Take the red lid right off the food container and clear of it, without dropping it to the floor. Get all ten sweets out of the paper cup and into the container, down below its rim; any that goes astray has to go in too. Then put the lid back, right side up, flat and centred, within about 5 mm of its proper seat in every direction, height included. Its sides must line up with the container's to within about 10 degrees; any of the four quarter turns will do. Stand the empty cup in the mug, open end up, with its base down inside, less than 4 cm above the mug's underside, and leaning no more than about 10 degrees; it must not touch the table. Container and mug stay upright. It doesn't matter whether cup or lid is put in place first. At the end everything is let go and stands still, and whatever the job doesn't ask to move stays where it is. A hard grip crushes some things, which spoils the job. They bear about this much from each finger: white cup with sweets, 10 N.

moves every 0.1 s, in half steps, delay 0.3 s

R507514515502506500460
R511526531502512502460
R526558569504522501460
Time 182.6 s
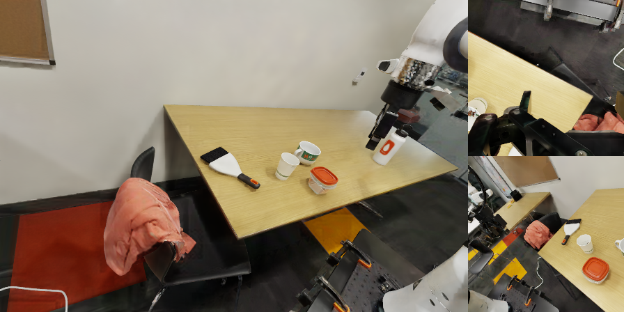C535 R612563390505600493445497416087e683480302

R539586601506530501469
R550612627506532501478
R556626639504530499487
R557632644504526497500
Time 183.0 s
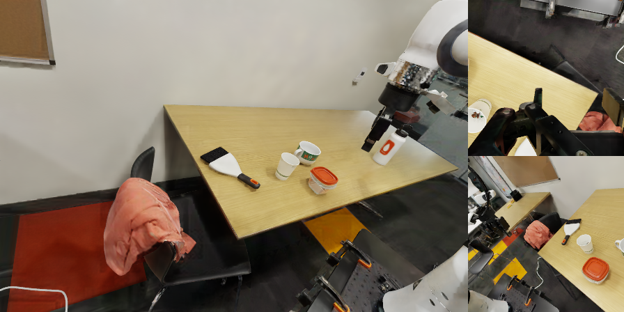C535 R614567395503600493441497419061e681480304

R555632647504522497500
R556630651503518495500
R552628653504516497500
R549630654502516498500
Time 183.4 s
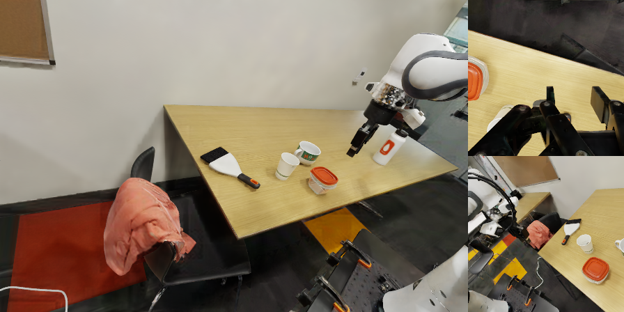C535 R623587415500600496428497431043e670476318

R549634656502518500500
R549640654504518497500
R549644654504520497500
R544642639504518497500
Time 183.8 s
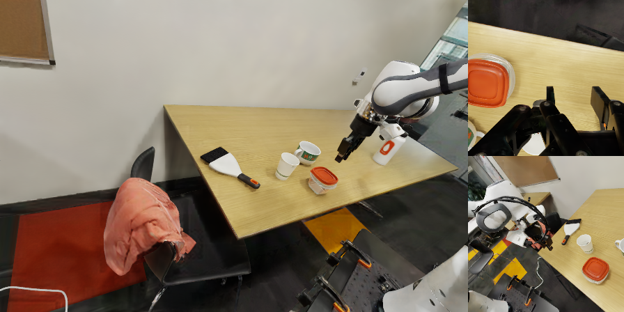C535 R631606434500600497421498439043e657478338

R538638625504516499500
R525610597504510499500
R512582573
R500546549
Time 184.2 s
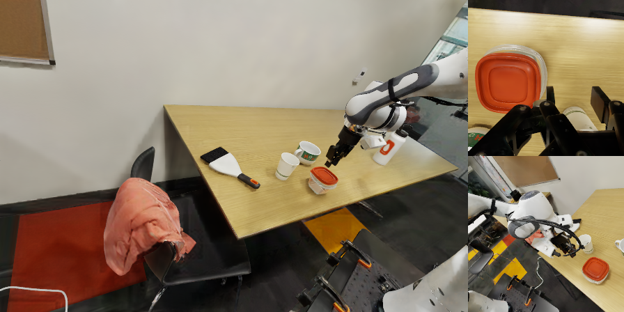C535 R638626452500600498414499448043e645487359

R494518534
R492502524
R493494517
R494496513
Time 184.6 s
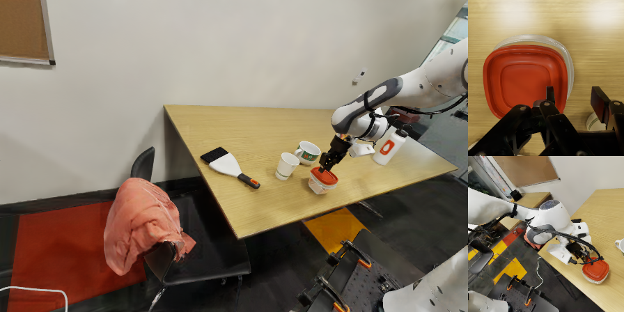C535 R641637459502600498413501451043e640495369

R495498509
R497500505
hold
hold
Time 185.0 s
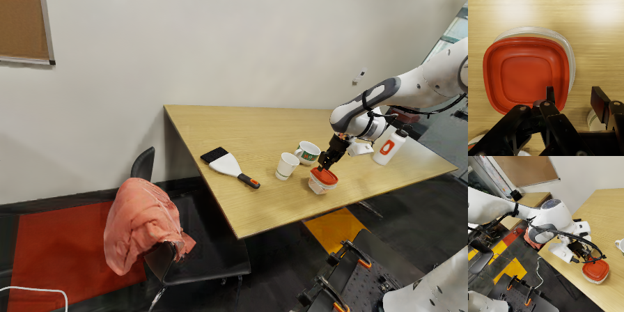C535 R640636461500600499413500450043e640496370

hold
hold
hold
hold
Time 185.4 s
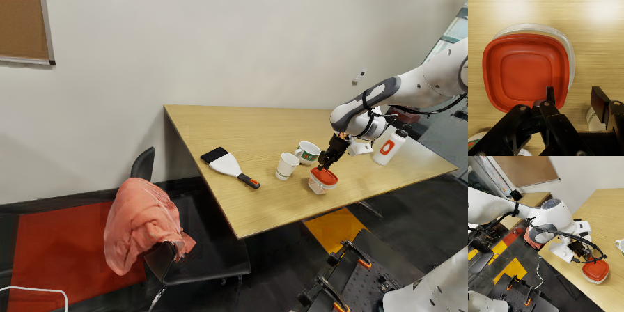C535 R640636461500600500414500450043e640496371

R504510499
R508520501
R512538500
R514552502
R513556502500502500500
R509554503
R503542506
R501528506
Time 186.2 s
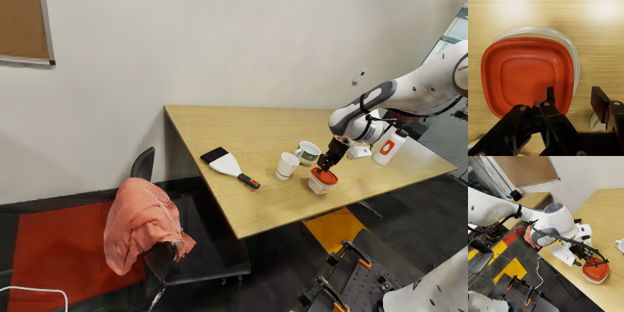C535 R641642461500600500413500450043e640499373

R499514506
R499504506
R499502504
R498502502
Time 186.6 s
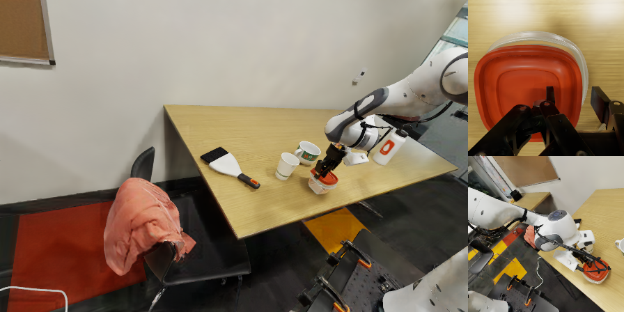C535 R642647460500600500413500451043e639502376

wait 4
R500502500498500500475
R500500500498500500475
R500500498498500500478
R499504494498500500487
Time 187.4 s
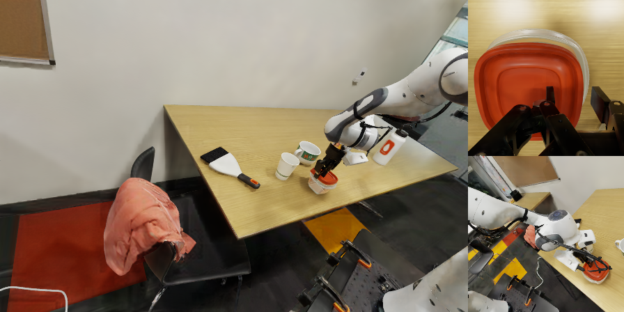C535 R642647461500600500413500451040e639502376

R501504492498500498493
R501504492498500498493
R501490494498500498493
R503474493
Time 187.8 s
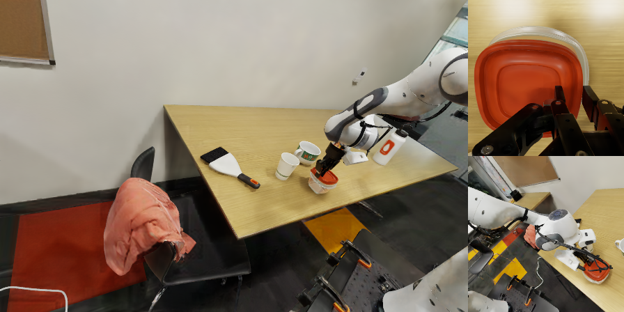C535 R642647462500600501413500451025e639502376

R509434503498502498490
R516392509498506498490
R536356534498518498490
R554332554500530498490
R578364578500544498490
R595406595500554498490
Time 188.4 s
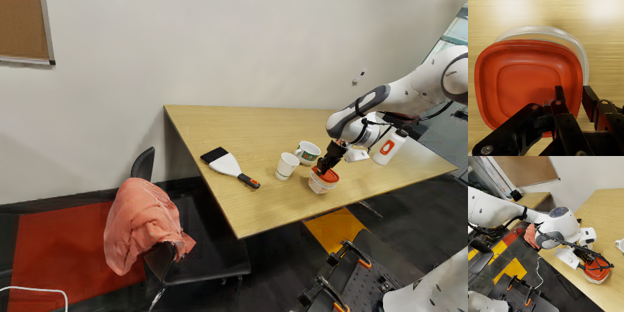C535 R643641464499600499412499452025e640500375

R601484603499558496490
R600548609499558496490
R582606600499552494490
R566640590497544494490
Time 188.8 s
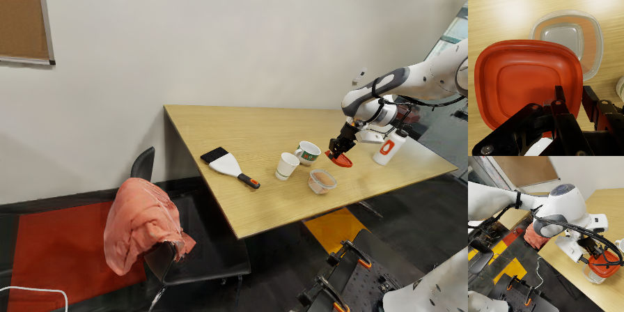C535 R655624476498600500404498473025e644500376

R543644574499532496490
R527634564501522496490
R516606556504514497490
R510582549506510497490
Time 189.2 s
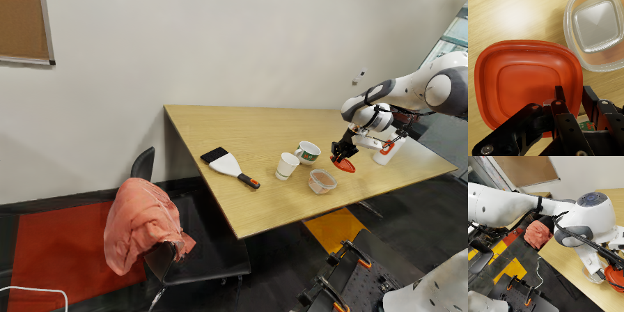C535 R666643485498600497400498494025e646514387

R505554544508508497490
R504536538508506497490
R504518534508506499490
R503508532508506499490
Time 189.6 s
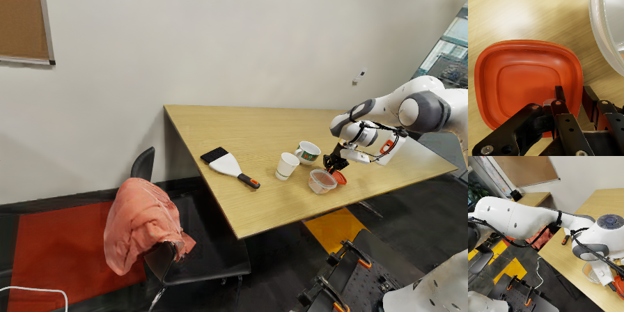C535 R668662488499600496400499498025e647528395

R503500530508506499490
R504502526508506499490
R504500522508506497490
R503500520506506497490
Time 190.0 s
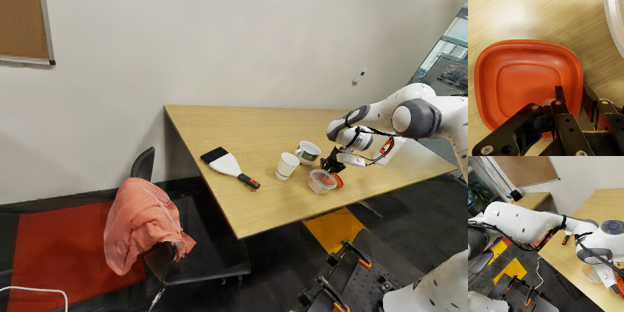C535 R668665490499600496400499498025e647533396

R503500518506506497490
R503498518506504497490
R503498518506504497490
R503498518506504497490
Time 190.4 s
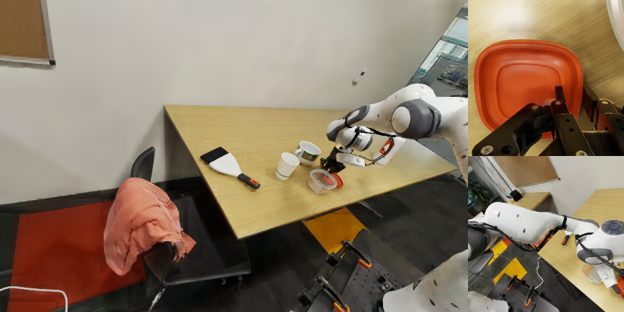C535 R668666490499600497400499499025e648533396

R503498516506504499490
R502496512
R501496508
R503494504
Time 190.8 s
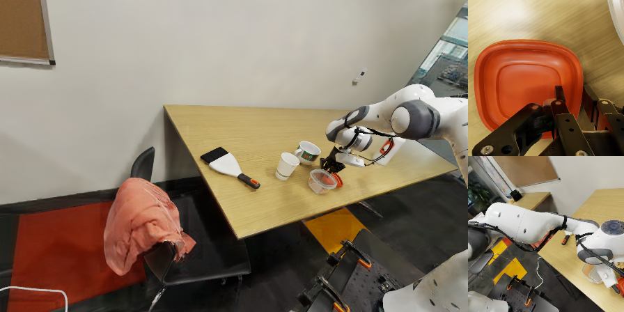C535 R668666492500600499400500500025e648534397

R500494502
R500496502
R500496500
R500496498
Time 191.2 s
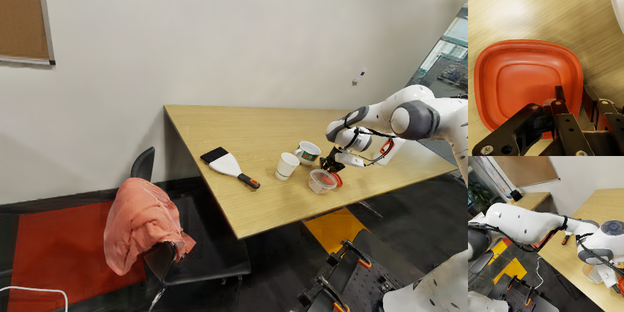C535 R669666492499600500400499501025e648534397

R500496498
R500496498
R500496498
R500496498
R500496498
R500496498
R500496498
R500496498
R500496498
R500496498
R500496498
R500496498
R500496498
R502498498
R501498496
R501498496498500498514
R501498496498500498510
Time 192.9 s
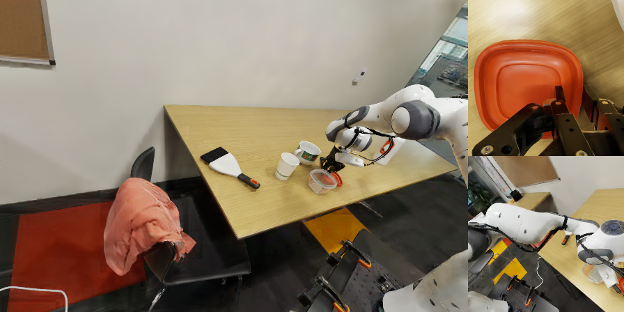C535 R668666493499600500400499501025e648534397

R501498496498500498510
R499498496
R499488494
R497478494
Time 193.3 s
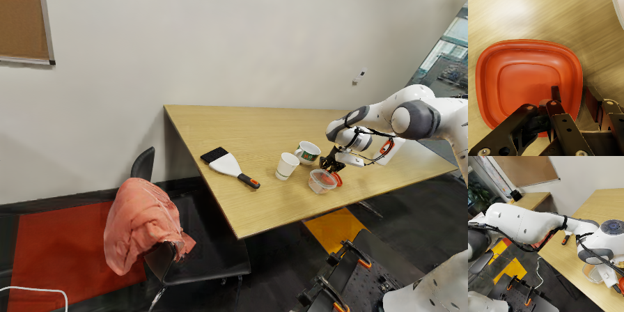C535 R669665493500600500400500501034e648534397

R486444492493510505500
R476412488485518509500
R447378485471540519500
R422358485458560527500
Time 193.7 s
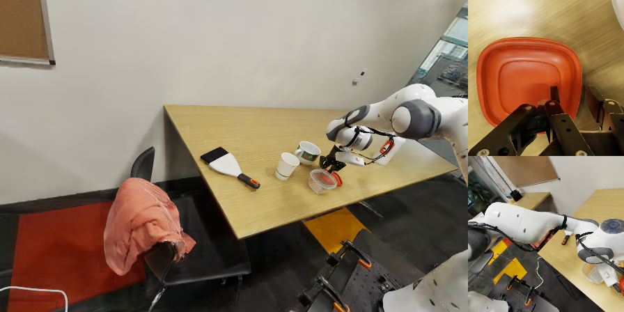C535 R668663493499600500400499501034e648532396

R390358488447578535500
R367372492444588542500
R349400497441592545500
R336424500439594547500
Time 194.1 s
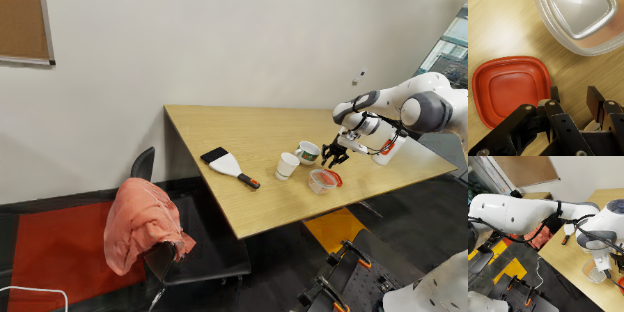C535 R658644489486597483404491528034e650527394

R334454502439594549500
R336476504437596549500
R356502502441588545500
R372518499444582542500
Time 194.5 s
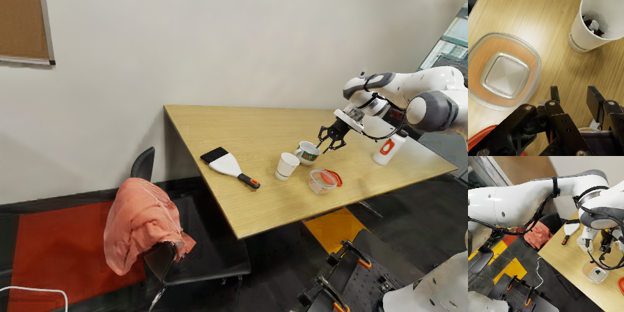C535 R635626486453583470432487572034e654527395

R408526497459560531500
R435530501473544523500
R465524508486528513500
R482516513493518507500
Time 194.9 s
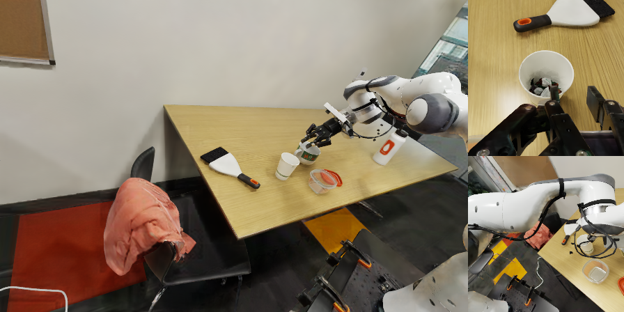C535 R615626485427563474467501594034e655529396

R491510518497514505500
R495508519501512504500
R495508519501510504500
R495508517501510504500
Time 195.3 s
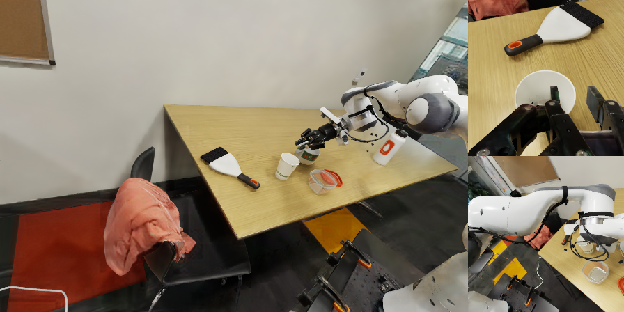C535 R611628483422558475474506596034e655529396

R496508513500508502500
R497508509
R497508507
R499506504
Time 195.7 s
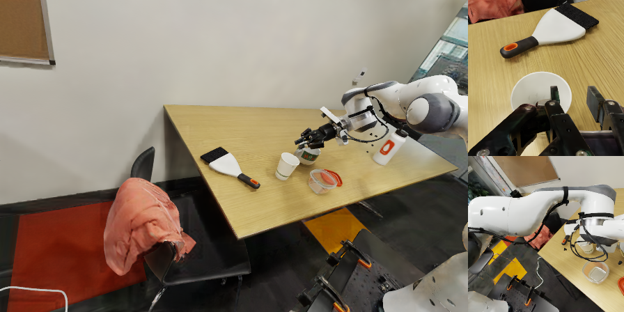C535 R611628485421557478478506597034e655529396

R498504502
hold
hold
hold
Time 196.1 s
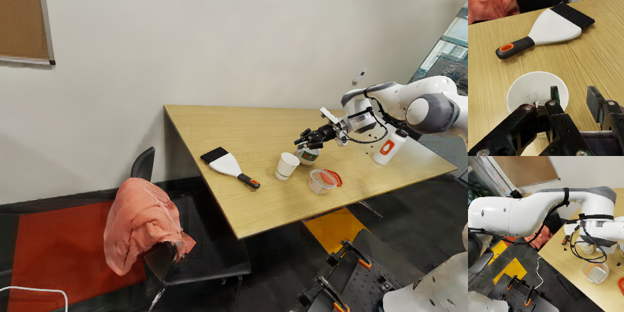C535 R610629486420557480479506598034e655530396

hold
R494506501
R488514500
R473530495
R460546493
R456552489
R458554489
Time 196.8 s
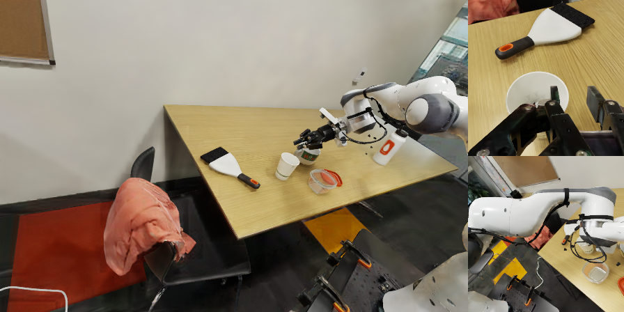C535 R609630486420557480479506598034e655530396

R470542491
R481530493
R493514497
R498506500
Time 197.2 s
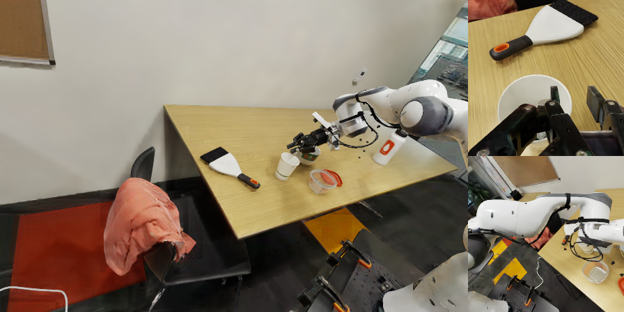C535 R602637484420557479480507598034e653533397

hold
hold
R500500500504496501465
R500500500504496501465
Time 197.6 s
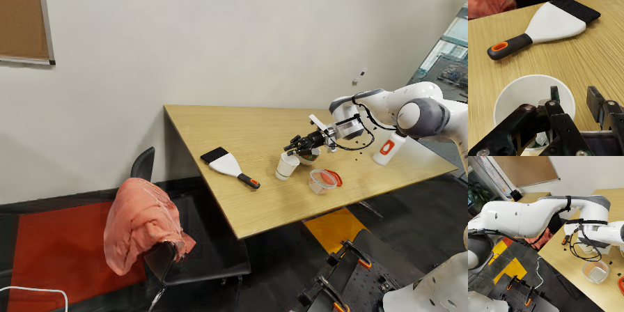C535 R601639484420557479480507598034e652534397

R500500500504496501468
R500500500502498500478
R502502498502498500486
hold
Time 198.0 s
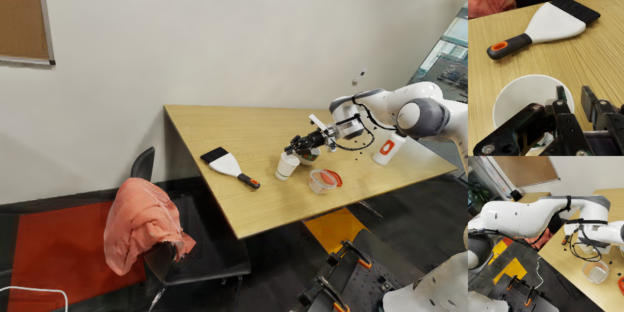C535 R601639484420557479479506598013e652534397

hold
R502502498
R504488497
R506476497
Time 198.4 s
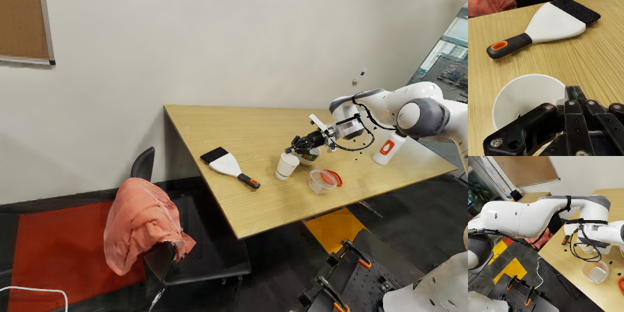C535 R601639484420557480479505598003e652534397

R518440497499500494497
R531404493500500490497
R562374485500502474497
R590358468499504458497
R626374452497506438497
R646394441497510425497
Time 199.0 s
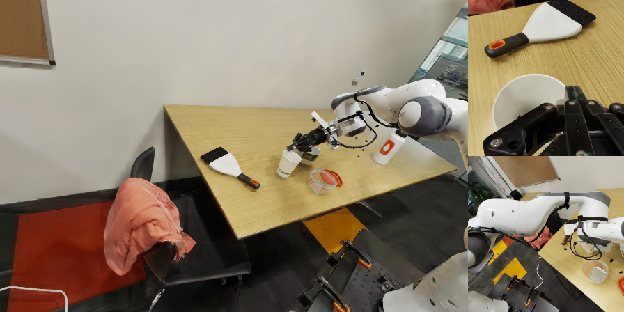C535 R605632487422560482479502598003e651529395

R662438436500512419497
R667472433502512416497
R665516435502512415497
R660546438503512412497
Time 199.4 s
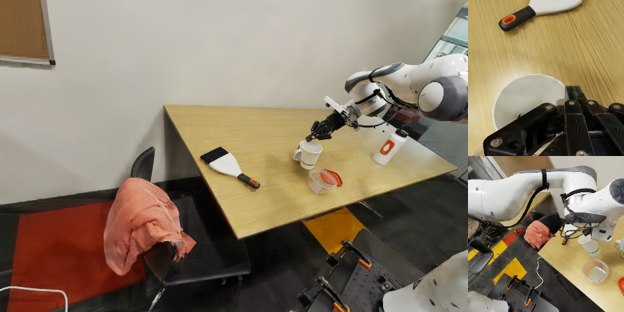C535 R625616486447583485482507598003e648513387

R635574445506512414500
R611592451506512416500
R575582461505510432500
R500500500500500500500
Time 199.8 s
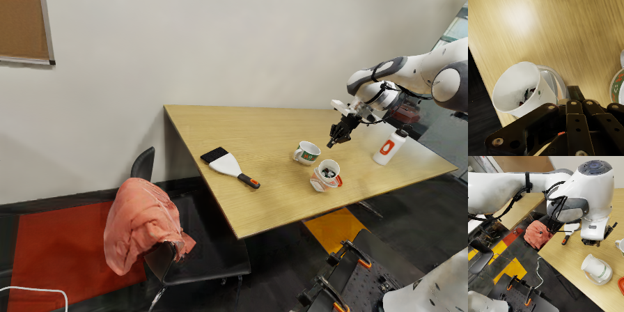C535 R650621480487599489490510599000e641506380

R500500500500500500500
R507480505
R513486492
R506490487
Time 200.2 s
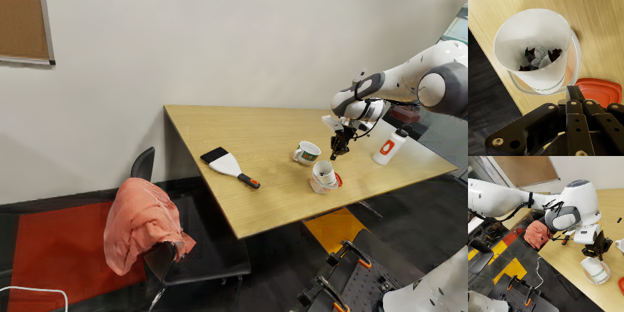C535 R654630478508599491494510599000e634507379

R502490486
R502490486
R495480485497498505536
R491470483497496507536
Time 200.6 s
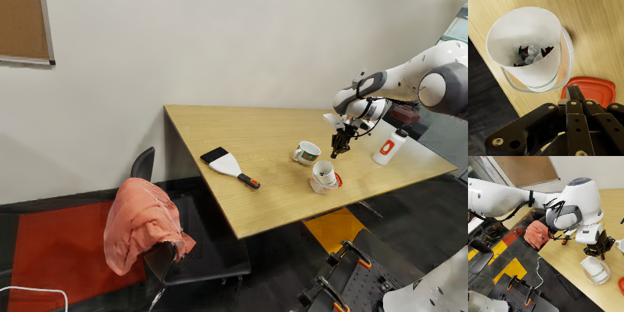C535 R655629479507599492495509600000e635507380

R459454474498492514533
R429444465500486522524
R403464454500484526515
R387486446499484531506
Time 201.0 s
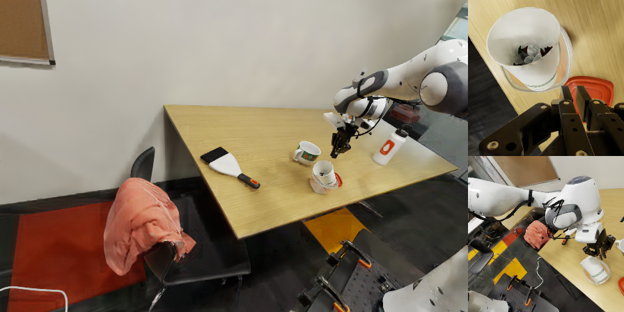C535 R654626480505600493494508600020e636505378

R408522451498486527500
R436550460499490520500
R474564476502494512500
R496570487503498508500
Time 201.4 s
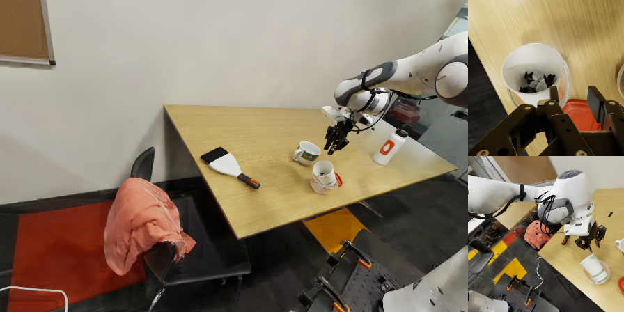C535 R640623475494600492485507599036e637501375

R510564496
R510558500
R507546503
R503534504
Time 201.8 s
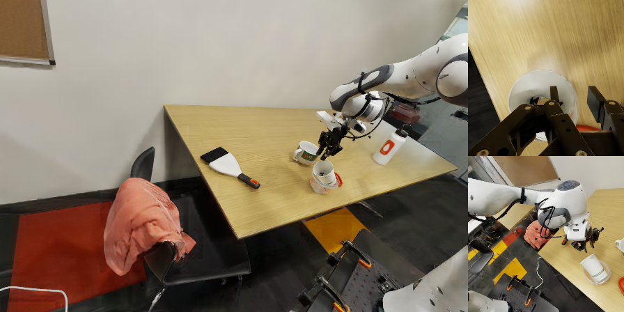C535 R636629472491599492482506598036e637502375

R499524504
R499516504
R497512505
R499512504
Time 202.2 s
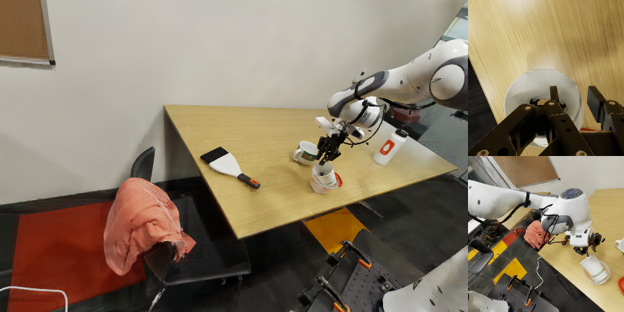C535 R638635472491599492482506598036e637504377

R497512505
R499512504
R498510502
R500508500
R500504500
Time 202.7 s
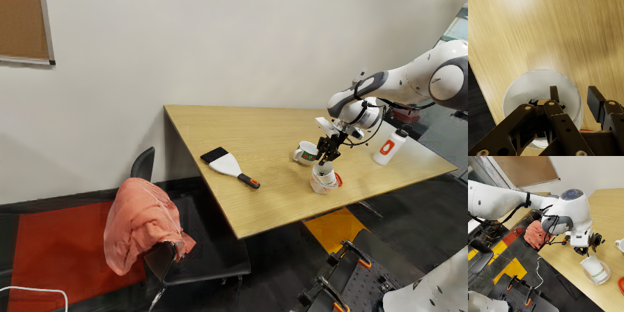C535 R638636472490599493482505598036e637504378

hold
hold
hold
hold
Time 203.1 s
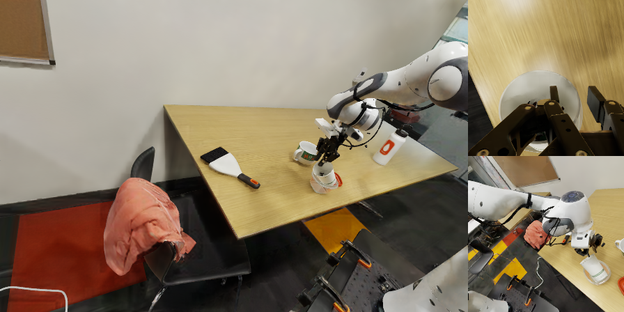C535 R638637472489599493482505598036e637505378

R496502503
R491506510
R491506510500500500464
R495506509500500500464
R497504509500500500467
R500502510500500500476
R500502510500500500486
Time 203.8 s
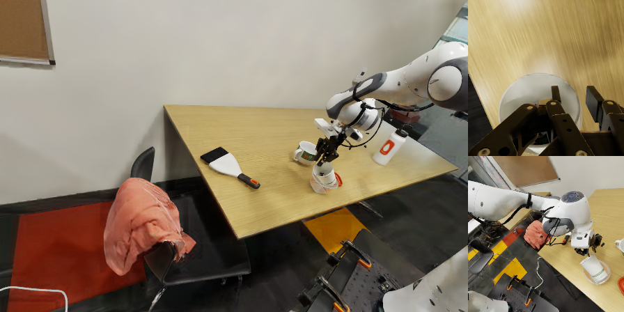C535 R637637472489599493482505598023e637505378

R500502510500500500495
R499502508
R499502506
R498494502
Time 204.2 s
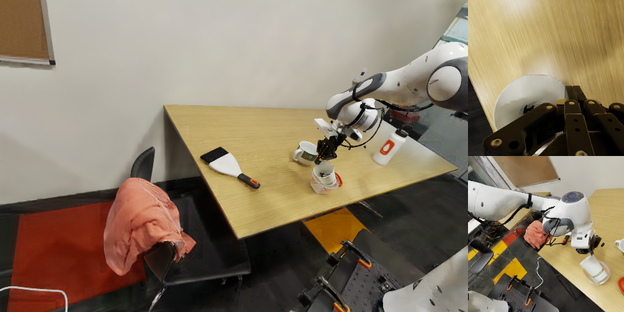C535 R637637473489599493482504598003e637505379

R498488500
R497470496
R497452494
R505428493497502494497
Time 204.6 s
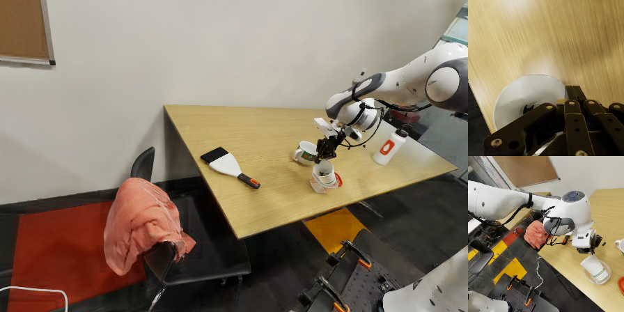C535 R637637474489599494482504598003e637506379

R516408489496504489497
R549404488496506478497
R573408488497508470497
R596444490498510466497
